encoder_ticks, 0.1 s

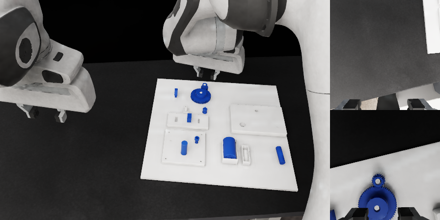R joints 20 36 -14 -109 10 145 69, 627 -184 87, 2 -3 -100, -40 -91 2, 27. L joints -4 -31 -6 -163 -4 132 53, 332 191 257, 0 0 -100, -26 -97 0, 43. Camera -121 3 710, 70 -6 -71, -8 -100 0
2275,2458,1889,805,2166,3698,2834,27,1999,1695,1978,197,2001,3547,2653,43

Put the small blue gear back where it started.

2241,2525,1910,881,2198,3680,2830,35,1999,1695,1978,197,2001,3547,2653,43
